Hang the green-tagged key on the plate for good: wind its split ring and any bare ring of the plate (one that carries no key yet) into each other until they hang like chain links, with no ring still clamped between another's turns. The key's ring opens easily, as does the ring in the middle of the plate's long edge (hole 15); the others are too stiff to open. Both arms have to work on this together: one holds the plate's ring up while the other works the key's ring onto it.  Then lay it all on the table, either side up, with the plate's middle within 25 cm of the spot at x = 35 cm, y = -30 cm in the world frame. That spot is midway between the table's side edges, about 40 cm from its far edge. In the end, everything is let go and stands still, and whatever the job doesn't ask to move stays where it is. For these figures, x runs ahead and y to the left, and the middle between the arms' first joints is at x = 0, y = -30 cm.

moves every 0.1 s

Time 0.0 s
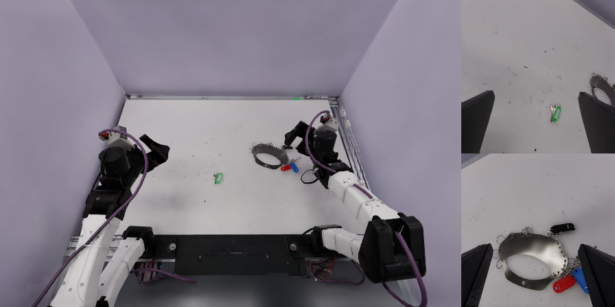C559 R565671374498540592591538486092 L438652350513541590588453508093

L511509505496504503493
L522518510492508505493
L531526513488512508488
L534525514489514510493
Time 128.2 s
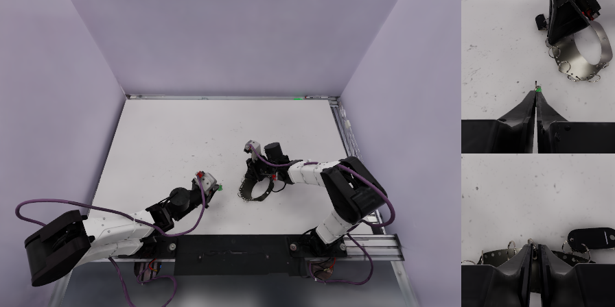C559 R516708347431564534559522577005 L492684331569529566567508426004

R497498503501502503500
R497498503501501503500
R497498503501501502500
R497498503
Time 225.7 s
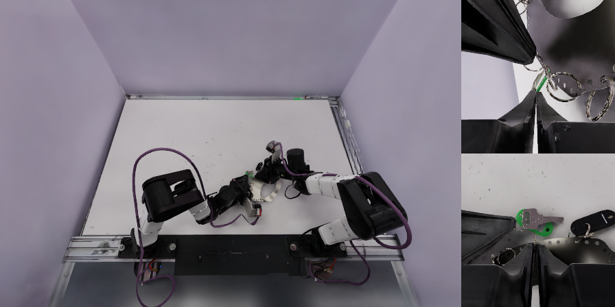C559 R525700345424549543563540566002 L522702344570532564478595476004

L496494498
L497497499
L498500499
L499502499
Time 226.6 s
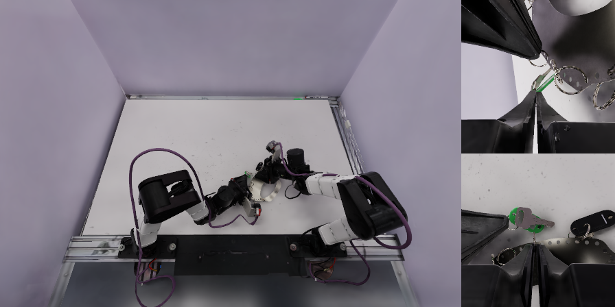C559 R525700345424549543564540566002 L522700343570531564481595475004

L490490504487498485497
L491486506484498482497
L490488507483498481497
L490491505482498480497
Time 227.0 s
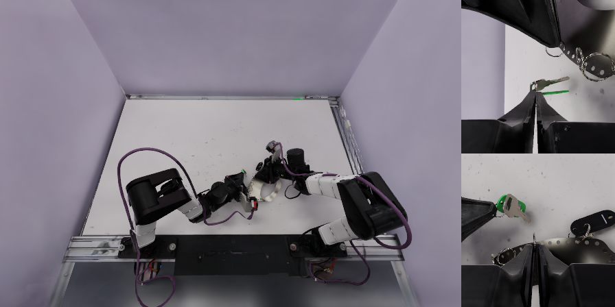C559 R525700345424549544564540566002 L518696344572529563498592461004

R500503499 L489494503481499480497
R500505499 L490494501480499479497
R500508500 L490490502480500478497
R500510499 L491486501481500476497
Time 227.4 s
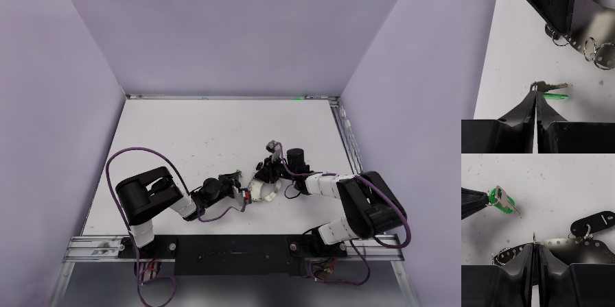C559 R525701346424548544564540566002 L513695345574528561515582444004

R500512498 L491486500481500476497
R501512497 L492488499482500478497
R501511497 L496490499486501483497
R502512495 L497489499487501483497
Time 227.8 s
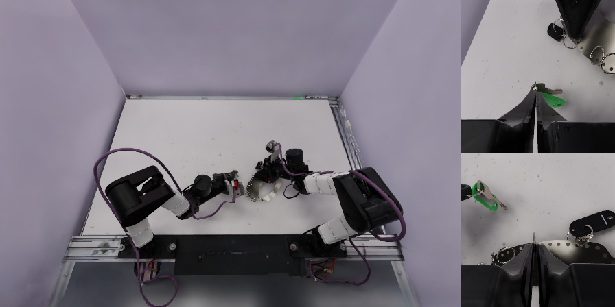C559 R525702347424548544564539566002 L509692345577525559530567432004

R502512494 L497490500487501483497
R502511493 L497493500490501487497
R502512493 L497492501490501487497
R502512492 L498492500490502486497
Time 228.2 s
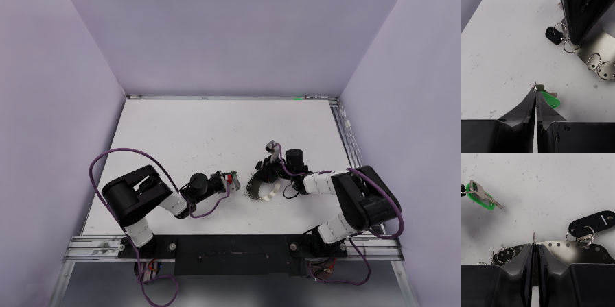C559 R524703347424547545563539567002 L508691345579523557538555425004

R503512492497500499499 L497492501489501485497
R503512492497500499499 L497492502488501485497
R503511492497500499499 L499493501488501486497
R502511492497500499499 L499494501488501486497
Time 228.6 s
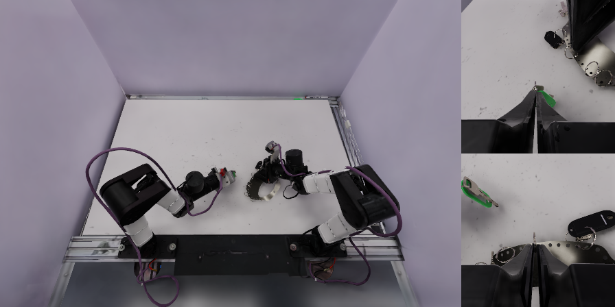C559 R524703347424547545563539567002 L506690346581520556545540420004

R503510492497500499499 L500495500492502490497
R503510492497500499499 L500495500496502493497
R503509493497500499499 L501497500499502496497
R501506495 L501497500500502497497
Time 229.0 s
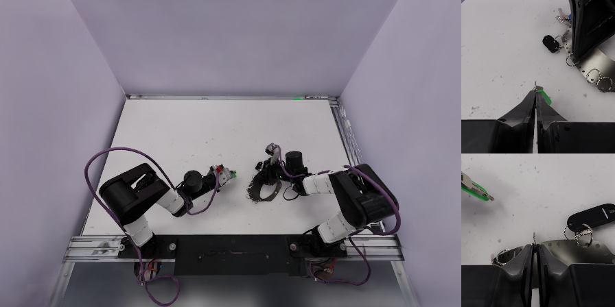C559 R525705345424549544564540566002 L506689346582518554547533418004

R500502498 L500498501
hold
hold
L500502501
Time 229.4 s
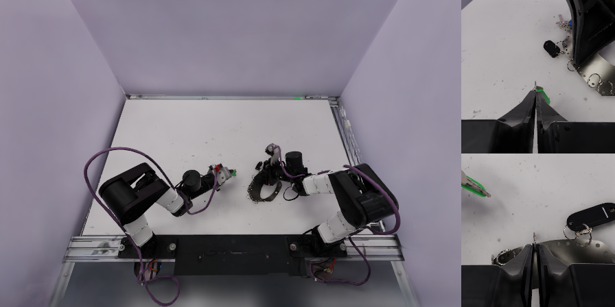C559 R525706345424549544564540566002 L506687346583516554547532418004

L500504500
L499505500
L499503501
hold
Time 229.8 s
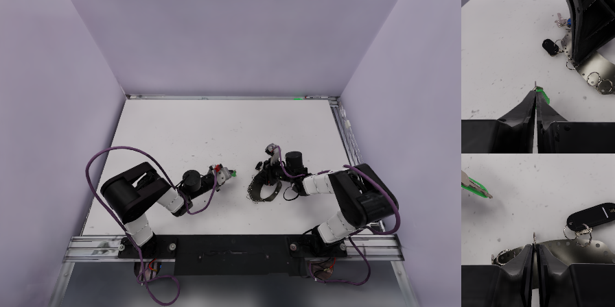C559 R525706345424549544564540566002 L506688346583516553546532417004

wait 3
L496503500
L492506500
L490508500500500502497
L491507500
